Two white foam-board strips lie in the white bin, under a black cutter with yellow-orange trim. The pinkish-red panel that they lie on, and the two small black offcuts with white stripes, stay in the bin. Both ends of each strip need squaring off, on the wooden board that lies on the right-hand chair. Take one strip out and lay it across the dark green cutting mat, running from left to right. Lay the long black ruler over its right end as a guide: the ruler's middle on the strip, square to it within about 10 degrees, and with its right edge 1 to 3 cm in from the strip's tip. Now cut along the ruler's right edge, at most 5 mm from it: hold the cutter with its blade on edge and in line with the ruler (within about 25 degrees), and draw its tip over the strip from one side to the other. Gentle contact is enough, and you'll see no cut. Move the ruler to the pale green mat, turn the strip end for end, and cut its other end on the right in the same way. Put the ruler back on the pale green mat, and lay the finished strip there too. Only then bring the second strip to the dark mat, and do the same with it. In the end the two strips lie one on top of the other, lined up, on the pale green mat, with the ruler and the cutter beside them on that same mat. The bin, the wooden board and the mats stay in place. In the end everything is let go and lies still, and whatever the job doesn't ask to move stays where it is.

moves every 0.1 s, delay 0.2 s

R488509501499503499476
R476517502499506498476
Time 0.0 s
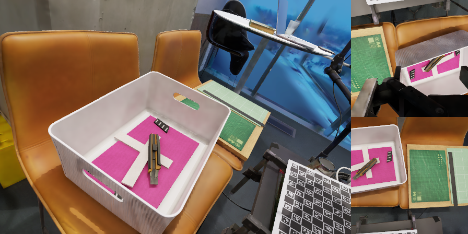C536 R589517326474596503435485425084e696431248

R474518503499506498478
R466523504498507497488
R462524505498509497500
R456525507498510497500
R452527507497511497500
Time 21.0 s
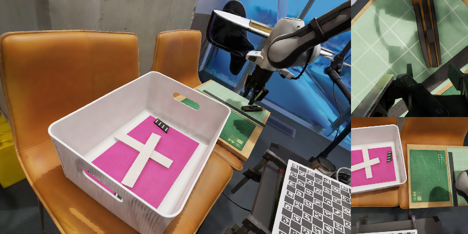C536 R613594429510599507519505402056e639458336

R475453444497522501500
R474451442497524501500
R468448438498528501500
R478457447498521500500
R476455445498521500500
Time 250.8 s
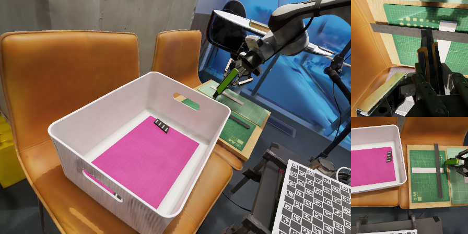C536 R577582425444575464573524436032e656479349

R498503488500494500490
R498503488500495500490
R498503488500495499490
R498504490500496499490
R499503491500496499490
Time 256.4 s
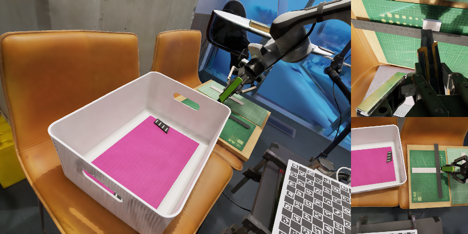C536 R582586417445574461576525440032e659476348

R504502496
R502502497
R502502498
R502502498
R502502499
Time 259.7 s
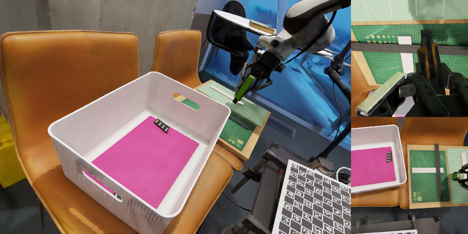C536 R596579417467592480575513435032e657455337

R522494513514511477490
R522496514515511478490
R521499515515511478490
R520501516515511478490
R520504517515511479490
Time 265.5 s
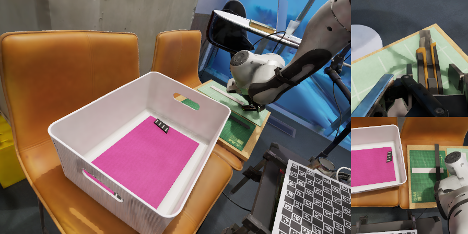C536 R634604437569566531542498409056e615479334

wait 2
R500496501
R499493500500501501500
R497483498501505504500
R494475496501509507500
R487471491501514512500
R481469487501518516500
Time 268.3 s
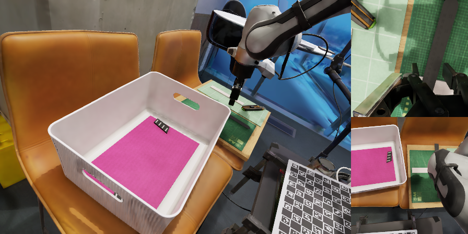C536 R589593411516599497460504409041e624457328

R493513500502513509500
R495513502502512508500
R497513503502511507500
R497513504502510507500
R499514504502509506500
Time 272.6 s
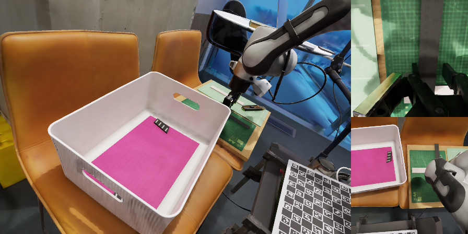C536 R586606408500600496442497419041e625462333

R498504505502501501461
R499503503502501500471
R499503502501501500474
R499503502501501500474
R499503502501500500474
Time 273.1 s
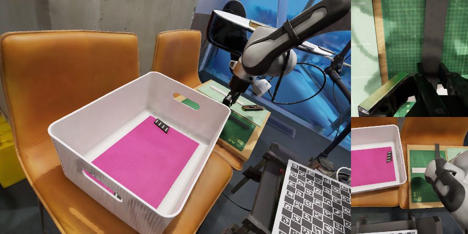C536 R585606409500600497441497419027e625463333

R499503502
R499503502
R499503502
R499503502
R501492503
R503481504
R514475512
R526470518500499500490
R533469519
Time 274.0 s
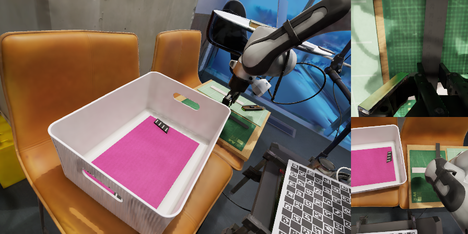C536 R585606410499600498440498420027e626462333

R540475519498497500490
R542482518497496499490
R540487515497496499490
R529490509496496499490
R522496506496497500490
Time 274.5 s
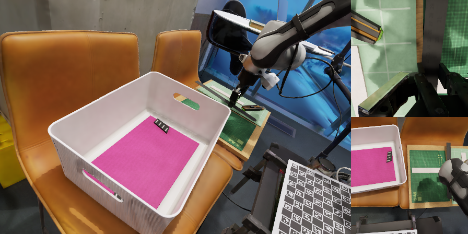C536 R596600421499600501440500420027e630461335

R517501504496497500490
R514505503497497500490
R513506502497497500490
R509507501497497500490
R506506501497497500490
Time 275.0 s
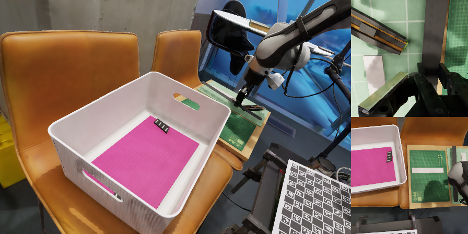C536 R604601425499600501440500420027e634462337

R503505500497497500490
R502504499498497500490
R502504499498497500490
R503504499498497501490
R502501499498498501490
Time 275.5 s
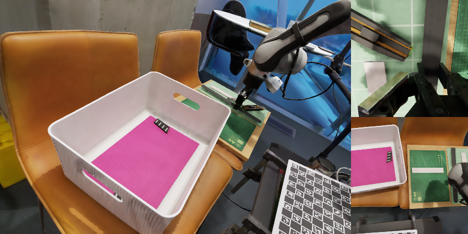C536 R605605425500600500441500419027e634465338

R502499499
R502498499
R502498499
R502498499
R502498499
R502498499
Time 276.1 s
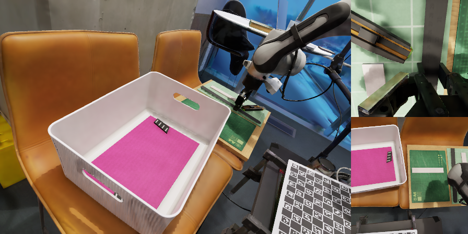C536 R605607425500600499441499419027e634466339

R502498499
R501498499
R500498498
R499498498
R498498498
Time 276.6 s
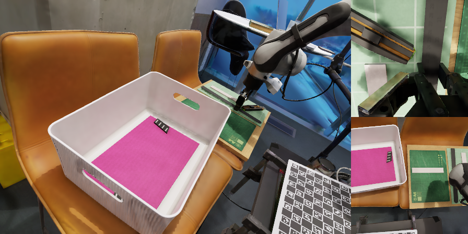C536 R606607426499600499442498418027e634466339

R499499498
hold
hold
hold
R501499499500500499515
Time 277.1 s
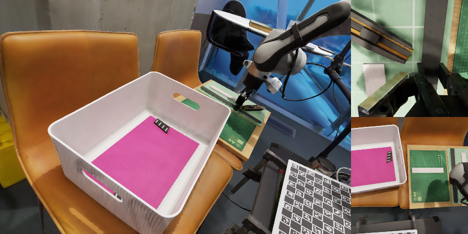C536 R606606425499600498443498418027e634466339

R501499499500500499515
R501499499500500499515
R501499500500500499508
hold
hold
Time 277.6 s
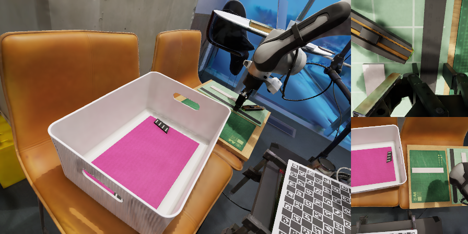C536 R606606425499600498443498418041e634466339

hold
hold
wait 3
R499489499500504500500
R496479497500508500500
R492473494500515500500
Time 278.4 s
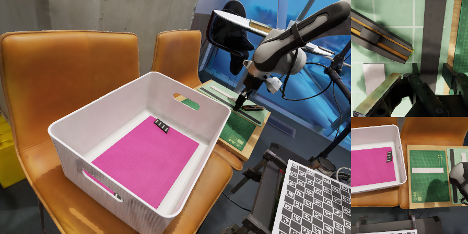C536 R606606425500600498443498418041e634466339

R488470490500521500500
R484475484500525500513
R482482480499527500513
R480489477499527501511
R479493476499528501500
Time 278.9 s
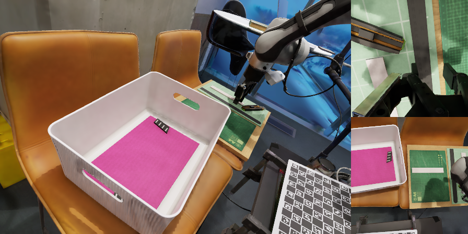C536 R602597425500600498427499431047e632462336

R479496476499528501500
R479497476500528500500
R478498476500528500500
R477498477500528500500
R477499477500529501500
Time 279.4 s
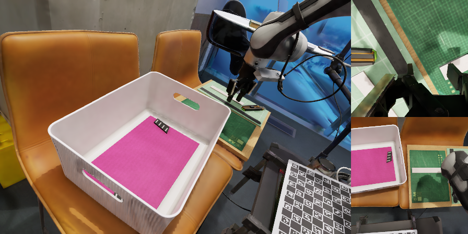C536 R593595419500600498409499459054e626459331

R477499478500529501500
R478500478500529501500
R478500478501528501500
R478501478501528501500
R478501479501528501500
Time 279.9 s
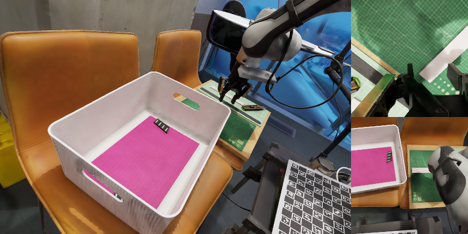C536 R582594412500600497400500492054e619458326

R478501480501529501500
R478502481501529501500
R479504481501529501500
R481505483501527500500
R487506487501520500500
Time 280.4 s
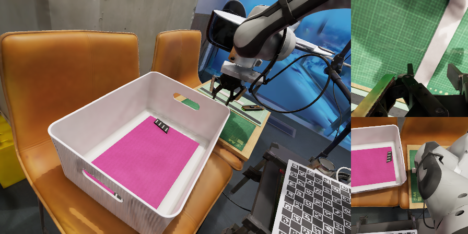C536 R573594405500600497404501526054e613457321

R491511491501517500500
R495515493500515501500
R497517495500514501500
R498518497501513501500
R498515499501510501500
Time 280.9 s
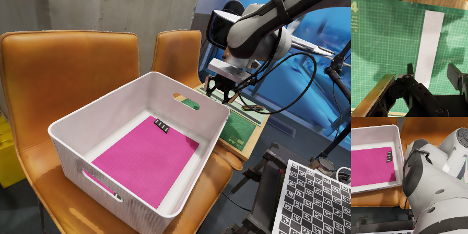C536 R567595400500600497412501548054e610458317

R498515501502507501500
R499515502502504501500
R499516504502503501500
R499516504502503501500
R499514504502503501500
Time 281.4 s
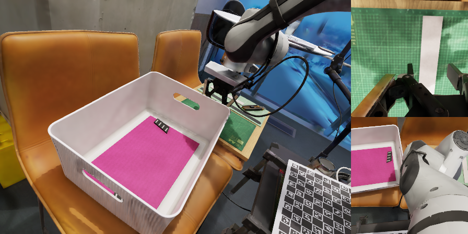C536 R566598398500600496417502555054e608459317

R498512505502502501500
R497510505502502501500
R497508505502502501500
R497508505502502501500
R497508505502501501500
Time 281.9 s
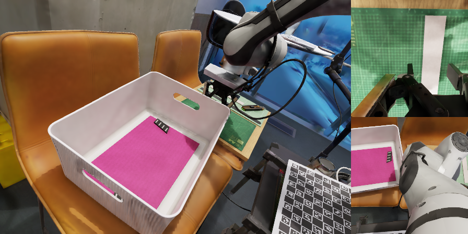C536 R567599398500600496417502556054e608460318

R498508505
R498506503
R498503502
hold
hold
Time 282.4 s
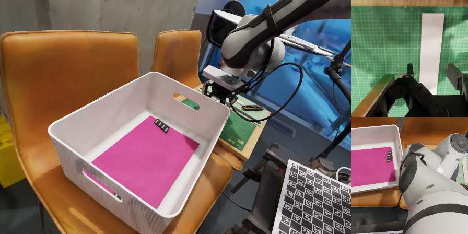C536 R566602399500600498418501557054e607462318

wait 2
R501499498
R501499498
R501499498
R501499498
R501499498
R501499498
R501503499
R501507499
R501508499
R501510499
R501512500
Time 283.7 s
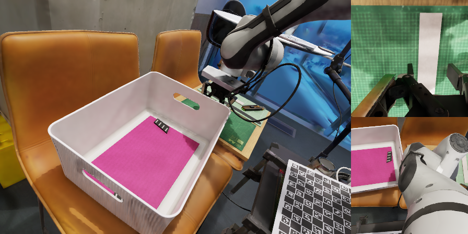C536 R566602399500600498418501557054e607462318

R500512501
R500513502
R499513503
R498511503
R498508504
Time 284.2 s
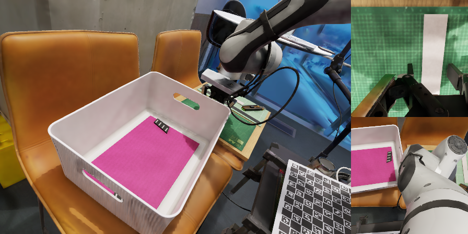C536 R567605398500600497418502557054e606463318

R498506505
R498504505
R498504505
R498504505
R498503503
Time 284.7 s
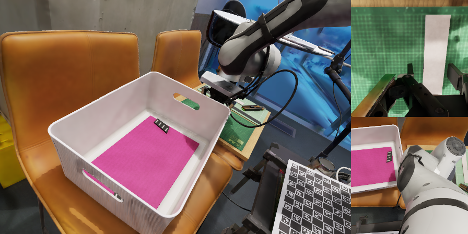C536 R567606398500600498418501557054e606464319

R499502502
hold
hold
hold
hold
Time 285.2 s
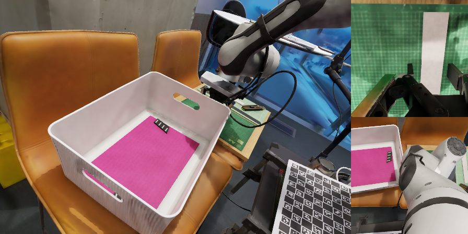C536 R566607399499600498418501557054e606465320

R499501500501501501460
R499501500501501501460
R500501499500500500460
R503502498500500499460
R505502497499500499468
R505502496499500499470
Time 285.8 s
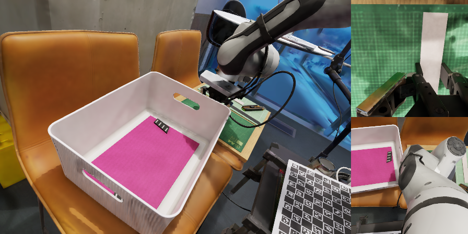C536 R565606400498600499418499557031e606465320

R505502497499500499470
R505502497499500499470
R505502497
R505502497
R505502497
R505502497
R505502497
R505502497
R505502497
R505502497
R505502497
R505502497
R505502497
R505502496
R505502496
R505502497
R505502497
R505502497
R505502497
R505495497
R505488496
R507480500
R509471503
R512466507499494499490
R511462511500488500490
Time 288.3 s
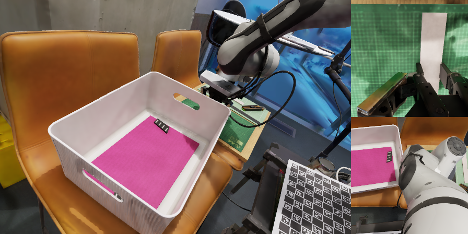C536 R566606400498600499418499557030e606465320

R507466508500465501490
R503472504501445501490
R499478500501430502490
R497481498501424502490
R496481498501421502490
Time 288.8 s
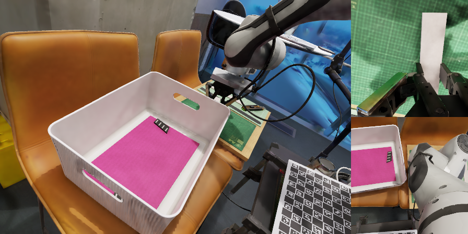C536 R570601404500600498403500525030e610462322

R495481500502420503490
R495480501502420503490
R495481502503420504490
R496481503503419504490
R496481503503419504490
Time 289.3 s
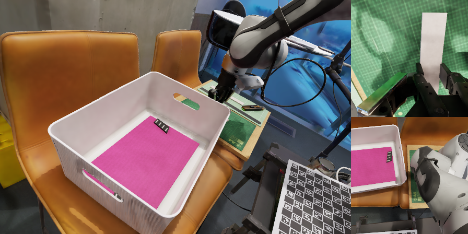C536 R570601402500600496427497431030e617461327

R497481504504419503490
R497482504504419503490
R497482503504419503490
R497483503503419503490
R501490507503439502490
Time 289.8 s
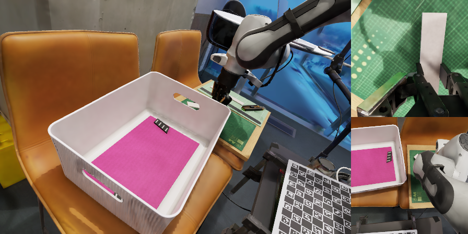C536 R569601403499600496522496403030e625461332

R504496511503459501490
R504498511503478500490
R502502511502486500490
R499502512503489500490
R497501515503491500490
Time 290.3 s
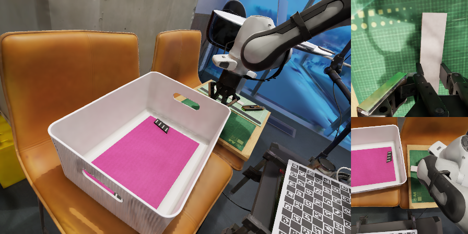C536 R572602403499600496575498434030e631462335

R496499516503493501490
R494499516503495501490
R494500515504496501490
R493498514504497501490
R492498513504498501490
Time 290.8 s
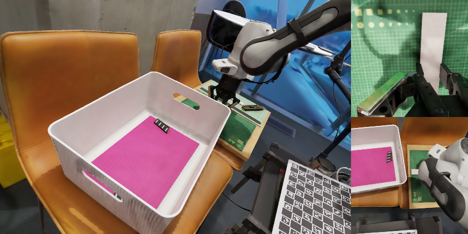C536 R573605404500600495581497441030e631464337

R492498513504499501490
R492498513504499501490
R492498513504499501490
R492498513504499501490
R492498513504499501490
R492498513504499501490
R493498510
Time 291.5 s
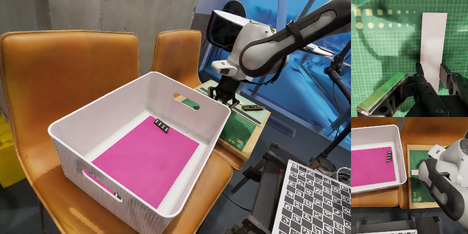C536 R573606404500600495582497443030e631465337

R496497505
R498497502
R499497499
R500497498
R501498497
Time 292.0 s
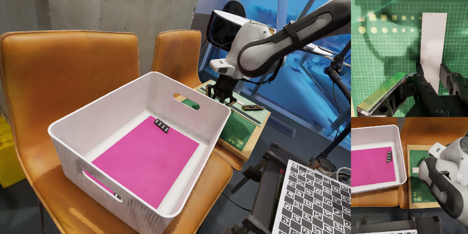C536 R571606408499600498583500444030e631467338

R502498498
R503498498
R503498498
R503498498
R503498498
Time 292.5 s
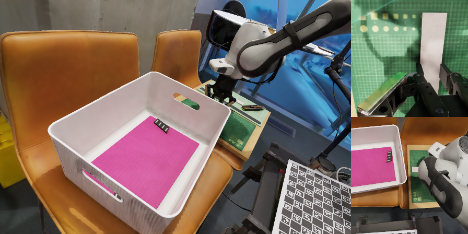C536 R571606408499600499582500443030e630467338

R503498498
R503498498499500500514
R503498498499500500512
R503498498499500500512
R503498498499500500506
R503498498
R502499497
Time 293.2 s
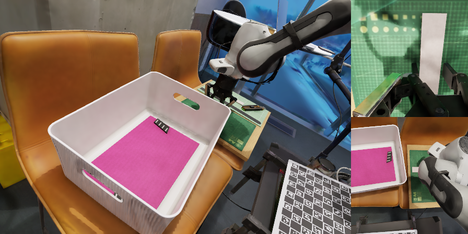C536 R571606408499600499582500443042e630467338

R501499498
R500500498
hold
hold
hold
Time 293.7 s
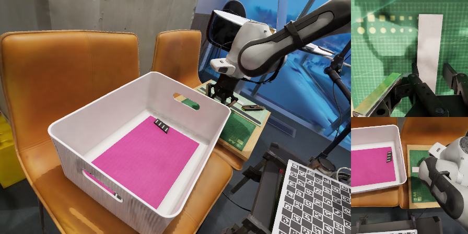C536 R572606407499600498582500443042e631466337

R500490500500504500500
R501480502500508500500
R504474504500516500500
R506472505500522500500
R511477507500526499500
R514483508500527499500
R516490511500528499500
R516494512500528499500
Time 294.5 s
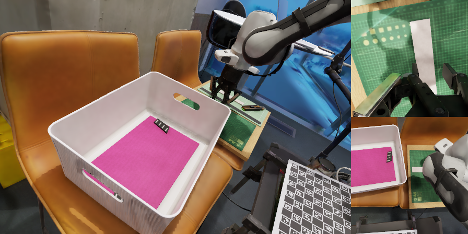C536 R573597410498600498569500427042e632461335

R516496513500528498500
R516497514500528498500
R515498516500528498500
R515498518500528499500
R514499520501528499500
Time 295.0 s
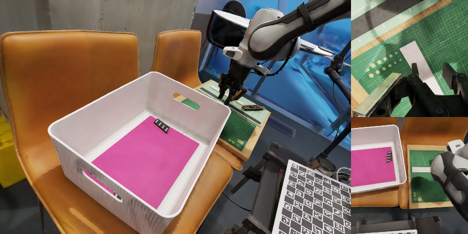C536 R581595414499600497540498409042e633459335

R514499522501528498500
R514500522501528498500
R513501523501528498500
R512502523500528499500
R512504524500528499500
